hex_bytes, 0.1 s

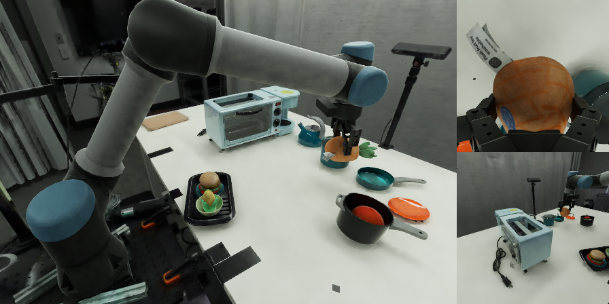R 349 362 641, 7 100 4, -3 -4 100, 69. Camera 512, -2 50 87, 100 5 0

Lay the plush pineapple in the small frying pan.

6EB7CC8537F37CA6E7A8F
